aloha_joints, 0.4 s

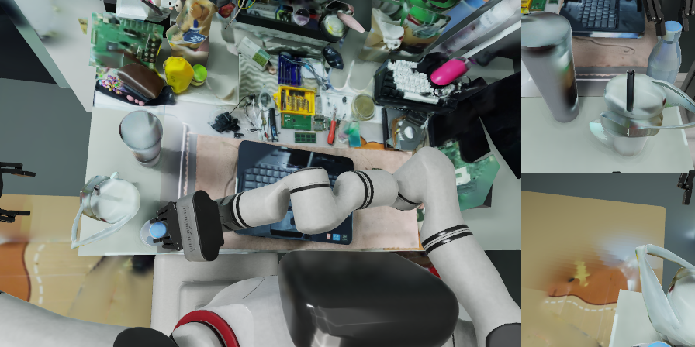R joints 79 115 -129 -92 -112 -62 175, 151 221 185, -15 63 -76, 97 23 0, 31. L joints -28 -55 98 10 82 116 -37, 211 454 197, 0 -58 -82, -100 0 0, 62. Camera 141 207 855, 19 -26 -95, 1 -96 27
[-0.485, -0.952, 1.709, 0.174, 1.431, 2.025, -0.645, 0.98, 1.387, 2.005, -2.246, -1.609, -1.952, -1.077, 3.060, 0.49]

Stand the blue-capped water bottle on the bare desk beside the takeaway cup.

[-0.485, -0.952, 1.709, 0.174, 1.431, 2.025, -0.645, 1.00, 1.401, 1.993, -2.261, -1.601, -1.938, -1.057, 3.066, 0.83]
